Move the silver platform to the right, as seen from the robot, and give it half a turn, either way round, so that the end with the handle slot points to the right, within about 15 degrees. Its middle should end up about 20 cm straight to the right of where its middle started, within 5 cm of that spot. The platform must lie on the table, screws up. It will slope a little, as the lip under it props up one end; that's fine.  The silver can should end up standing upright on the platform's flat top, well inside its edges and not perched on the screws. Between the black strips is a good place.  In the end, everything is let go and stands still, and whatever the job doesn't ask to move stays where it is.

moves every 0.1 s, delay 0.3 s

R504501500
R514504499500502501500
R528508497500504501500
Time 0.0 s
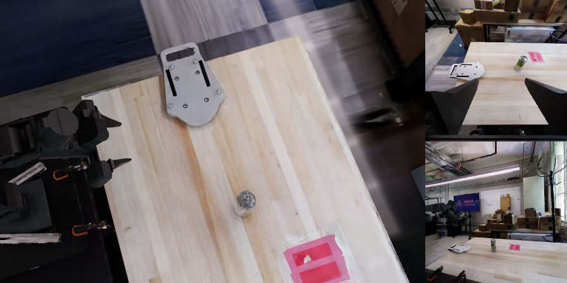C573 R445732326574564522531498405086

R542513494500505500500
R553520491500506501500
R560526488500507501500
R564533484500508501500
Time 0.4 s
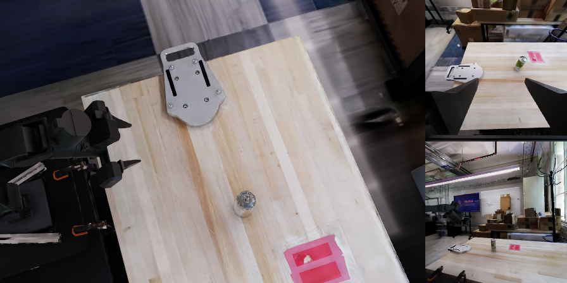C573 R455735325574565519527498404086

R565540478500509501500
R563545474500509501500
R558549471501508501500
R551550470501507501500
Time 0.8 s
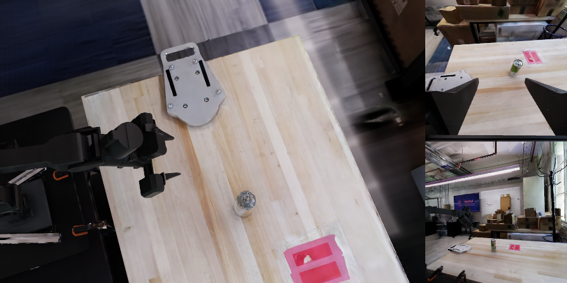C573 R476746320574566512518498402086

R543549470500507501500
R533542473500506500500
R523533479500505500500
R513520487
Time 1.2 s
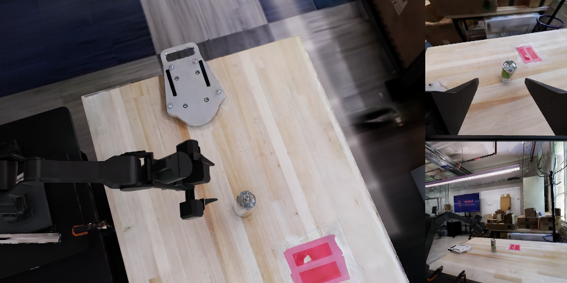C573 R500769307574567504506499400086

R506506494
hold
hold
hold
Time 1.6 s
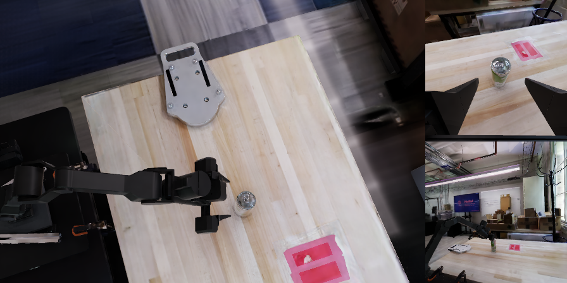C573 R506779301574567501502499400086

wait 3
R509508500
R530525500
R544542500
R537539498
R517520499
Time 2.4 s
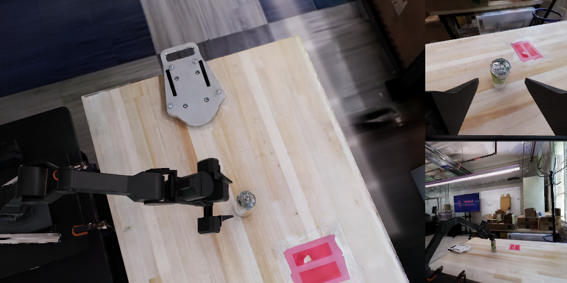C573 R509781301574567501502499400086

R504503499
hold
hold
hold
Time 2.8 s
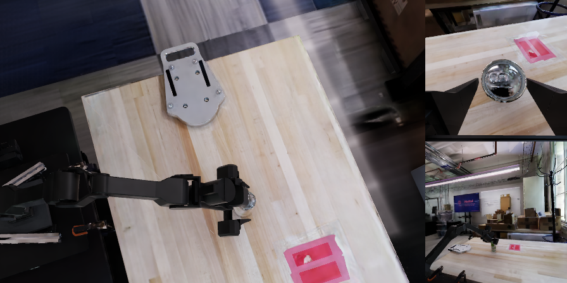C573 R520793301574567500501499400086

hold
R500501501500501501495
R501500500500501500495
R500499500500501500490
R500500500500500500490
R500501498500500500495
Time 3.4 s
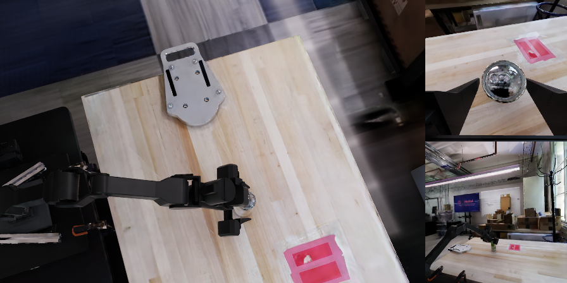C573 R520793301574567500501499400077

R500500500500500500490
R500501501500500500490
R500499501500500500490
R500499499500500500490
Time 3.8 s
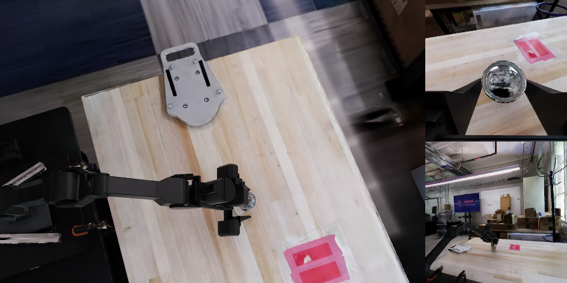C573 R520793301574567500501499400062

R500499499500500500490
R500500500500500500490
R500500500500500500495
R500499500500500500495
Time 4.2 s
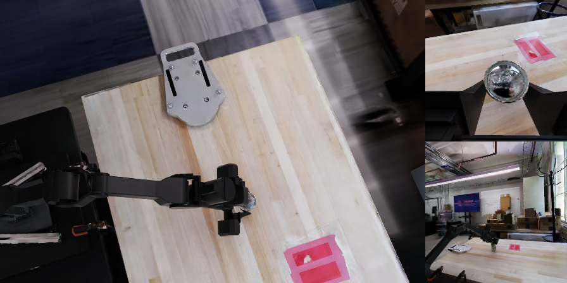C573 R520793301574568501501499400051

R500489502500500500495
R499478503500500500505
R497466509
R495459515
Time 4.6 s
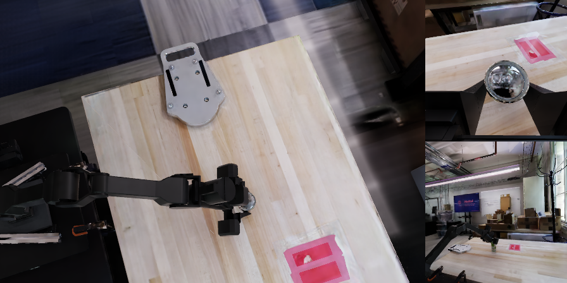C573 R519793301573568500501499400050

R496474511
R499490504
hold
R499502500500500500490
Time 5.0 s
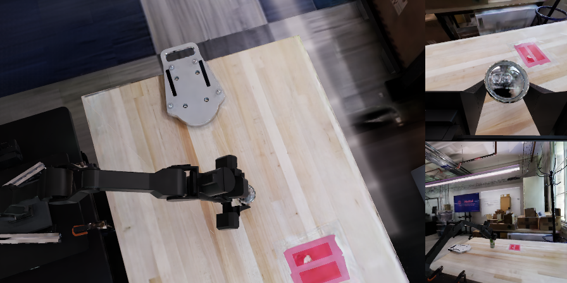C573 R518780306574568501502499400050

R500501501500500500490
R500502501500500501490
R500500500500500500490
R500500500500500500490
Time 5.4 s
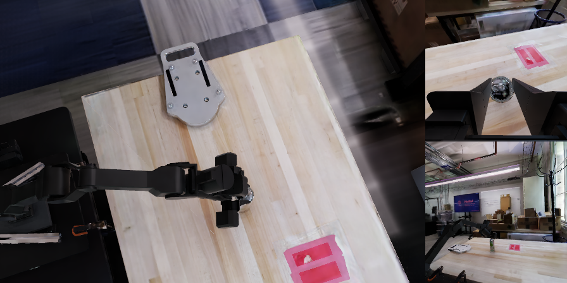C573 R518780305574567500501499400024

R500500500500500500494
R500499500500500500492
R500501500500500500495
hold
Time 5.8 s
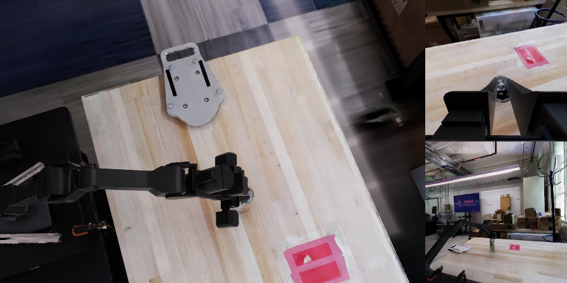C573 R519780305574568500501499400016

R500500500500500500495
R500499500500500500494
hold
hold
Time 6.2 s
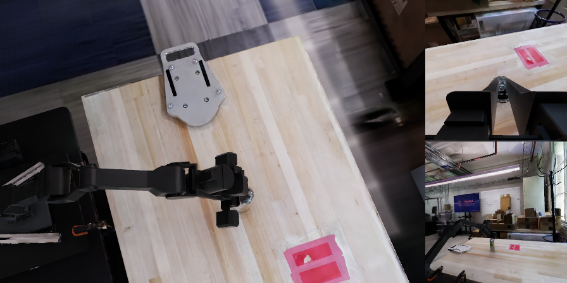C573 R519780305574567500501499400007

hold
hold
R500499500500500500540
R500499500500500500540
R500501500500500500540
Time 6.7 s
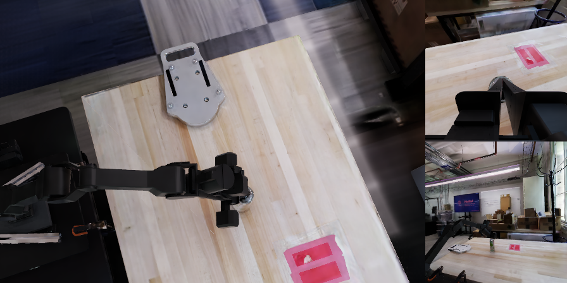C573 R519780305574568500501499400001

R500500500500500500540
R500500500500500500536
R500501500500500500519
hold
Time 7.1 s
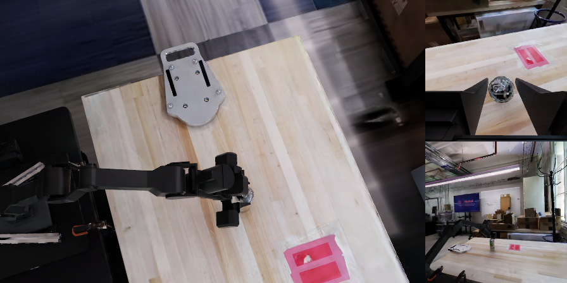C573 R519780305574567500501499400059

hold
hold
hold
hold
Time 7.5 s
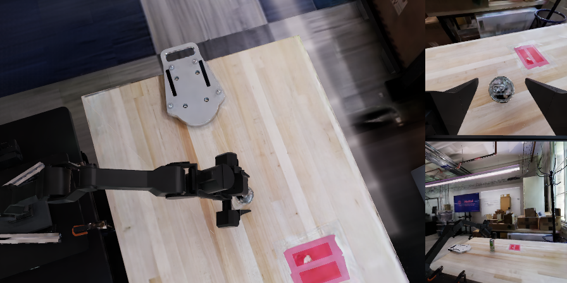C573 R519780305574567500501499400087

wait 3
R500513500
R499537499500498500500
R497543499
R498527498
R500505500
R501497501
hold
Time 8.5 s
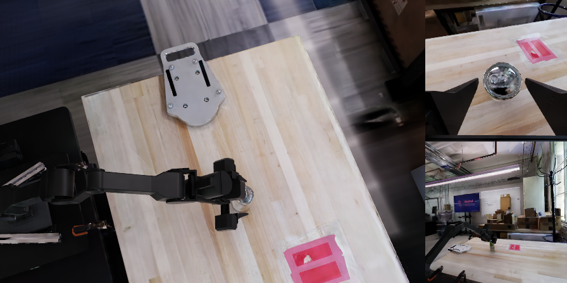C573 R517793305573568501503499400087

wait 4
R500500499500499500495
R500500500500499500495
R500500500500500500490
R500500500500500500490
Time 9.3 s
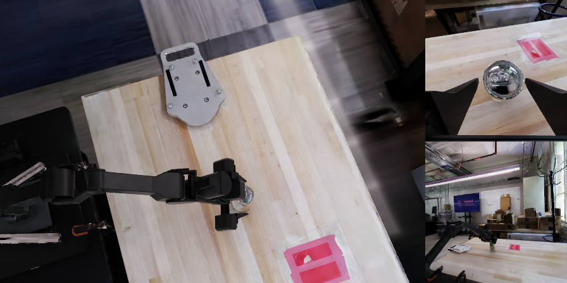C573 R518792305574567502503499400082

R500501501500500500490
R500500500500500500490
R500500499500500500490
R500501500500500500490
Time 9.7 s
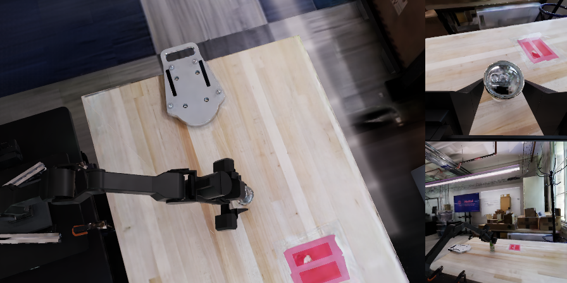C573 R518792305574567502503499400069

R500501500500500500490
R500500499500500500490
R500500500500500500490
R500500500500500500495
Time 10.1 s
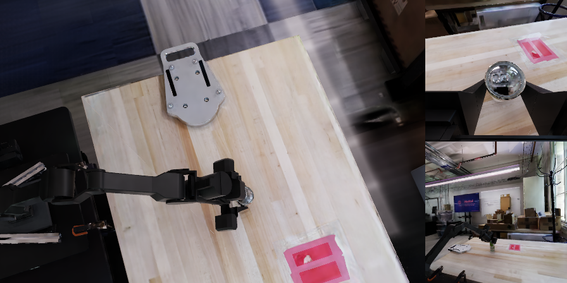C573 R518792305574567502503499400051

R500500501500500500495
R499488502500500500495
R498479503500500501505
R496467508
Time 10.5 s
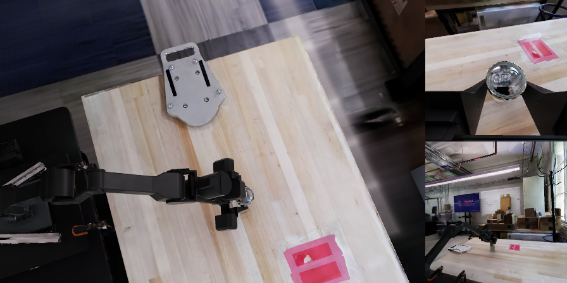C573 R518792305574567502503499400050

R496457515
R497472511
R500488502
R500499498
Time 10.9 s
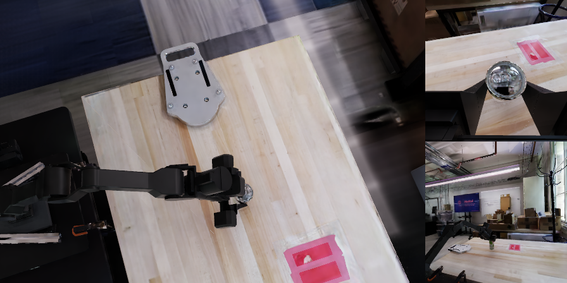C573 R516782308573569502503499400050

R500498499
R501498501
R501496500
R500498500
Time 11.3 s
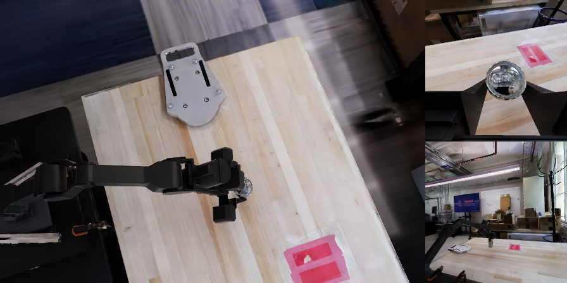C573 R516780309573569502503499400050

hold
R501499499
hold
hold
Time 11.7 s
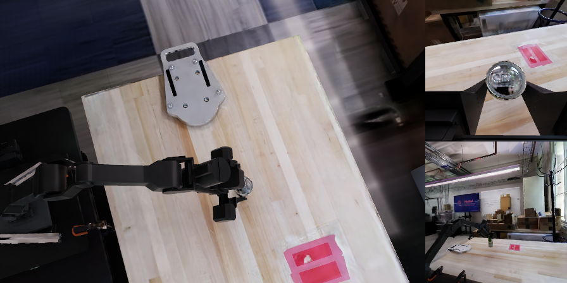C573 R516779309573568502504499400050

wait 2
R499500511500499500500
R495502540500496500500
R486505579501492500500
R474506611501489501500
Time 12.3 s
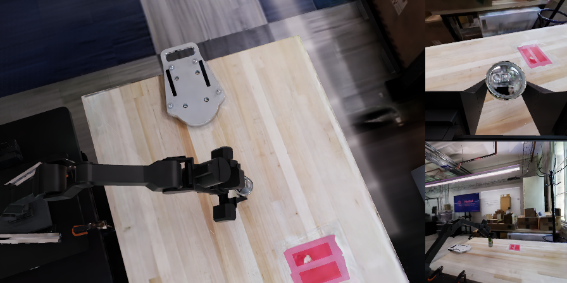C573 R516779309573568502503499400050

R460505627501488501500
R447505630500487500500
R437505621500487500500
R434506604500488500500
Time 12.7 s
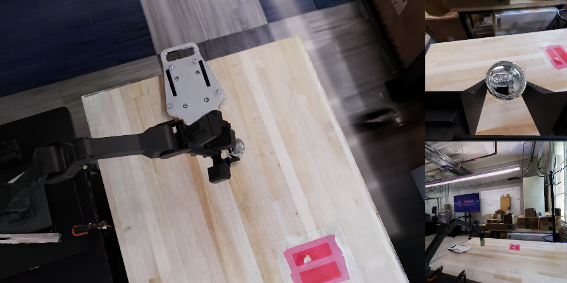C573 R509780342572568510515499401050

R443504577500492500500
R463502545500495499500
R486500516
hold
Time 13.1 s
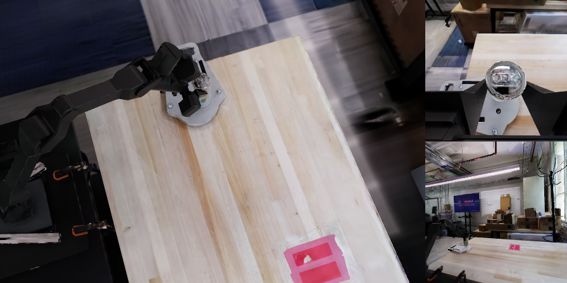C573 R485782388570568523532499405050

hold
hold
hold
hold
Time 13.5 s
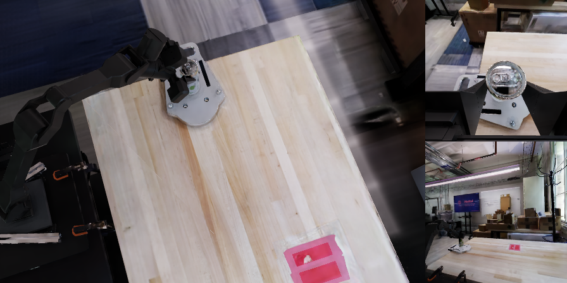C573 R479783396570567524534499406050

R500502501
R500504500
R500506499
R500505501
R500505501
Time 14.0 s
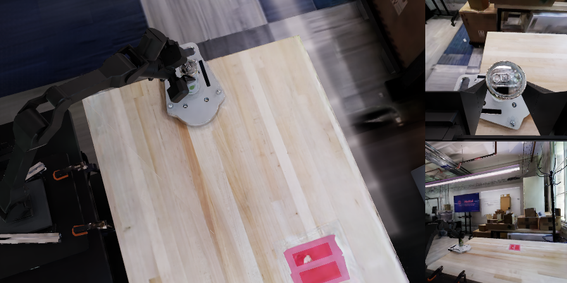C573 R479783396570567525534499406050

R501505500
R500505500
R501505499
R500505500
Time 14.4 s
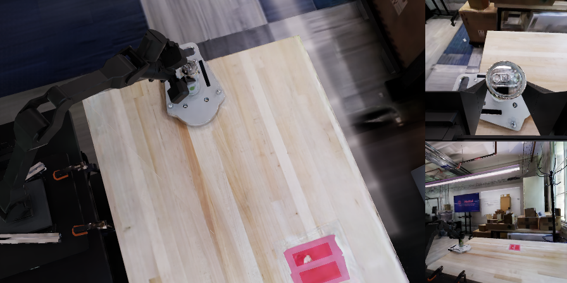C573 R479785396570567525534499406050

R500505499
R500505500
R500506500
R501506500
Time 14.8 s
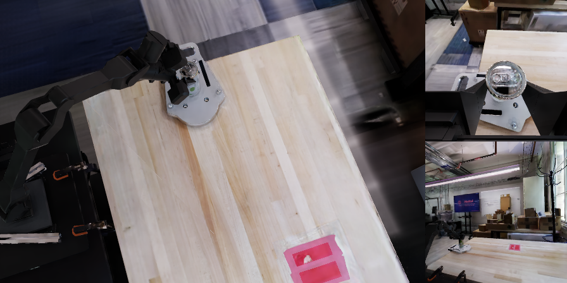C573 R479786396570567525534499406050

R500508499
R500508499
R500509499
R500500500500500500500
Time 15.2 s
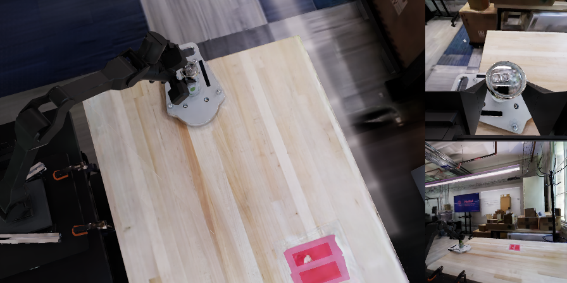C573 R480786396571566525534499406050

R500500500
R500503500
R500504500
R499504499
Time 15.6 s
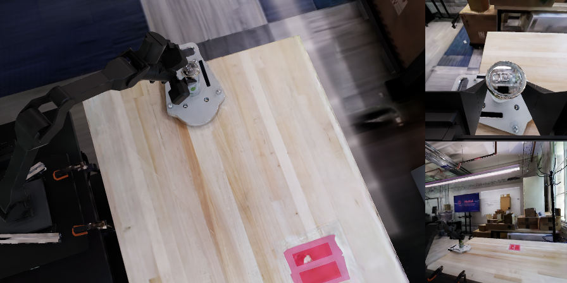C573 R480786396571566525534499406050

R499502500500500500526
R499504499500500500526
R500502500500500500518
R500502500
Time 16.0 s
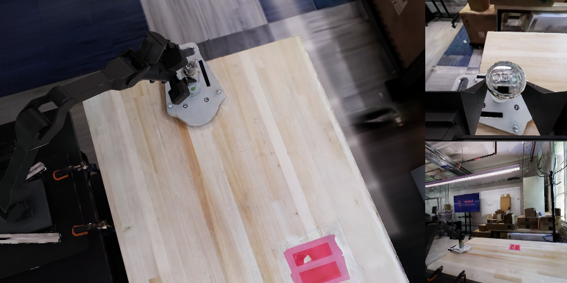C573 R480786396571566525534499406058

hold
hold
hold
hold
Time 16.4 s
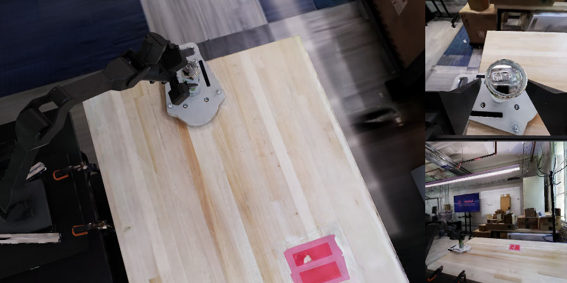C573 R480787396571566525534499406076

R488481494
R475463490
R476457506
R483463522
R485467530
R485468530
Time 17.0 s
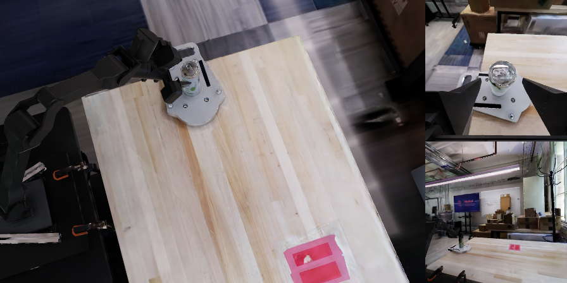C573 R473776396571565525534499406076

R491480518
R498493506
hold
hold
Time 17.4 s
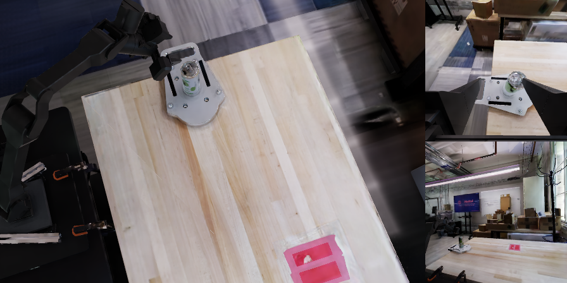C573 R468764407571565526535499406076

hold
hold
hold
R500507507
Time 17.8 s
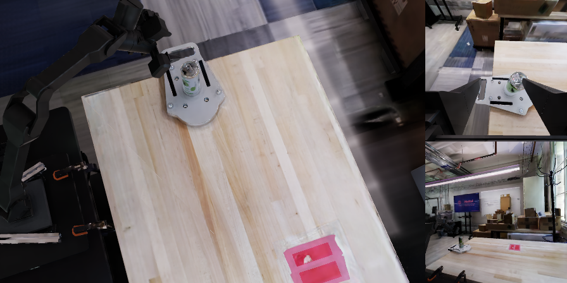C573 R469765407571565525534499406076

R502530524502499500500
R500557544505498500500
R495577554507497499500
R489583553508497499500
R487573541507498499500
R489549525504498500500
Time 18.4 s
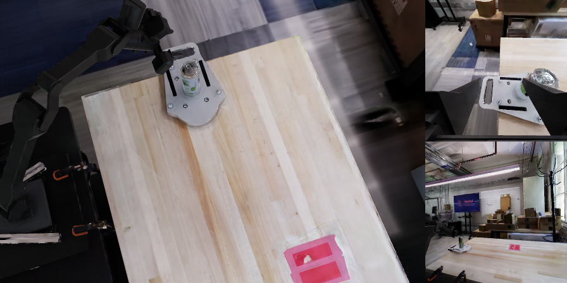C573 R468780418571564529536502407076

R497520509
R501502502
hold
hold
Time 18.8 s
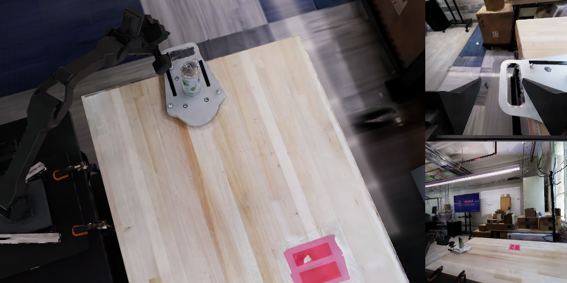C573 R464805432571561536539508408076

hold
R502503501501501500495
R504506501500501500495
R505508501499501500490
R504505499500501500490
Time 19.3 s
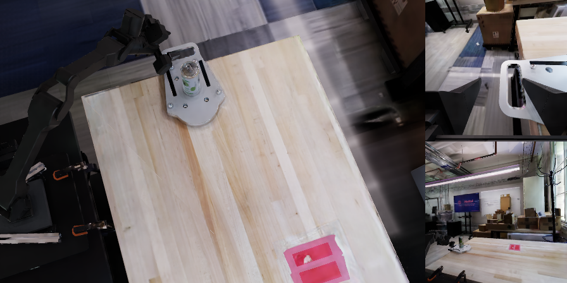C573 R464805432571560536539509408073

R503505500500501500495
R503506500500501500490
R504505500500501499490
R503505500499501500490
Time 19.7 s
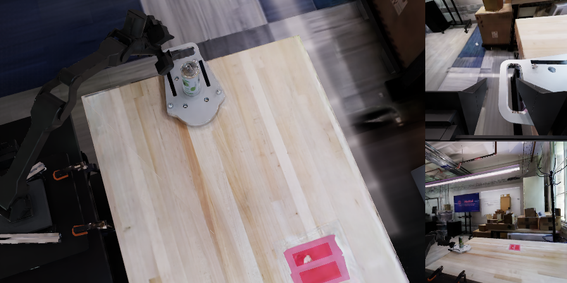C573 R466808432572560535538509408061

R504504500500501500496
R502504500500500500490
R501505500
R502506499499500500496
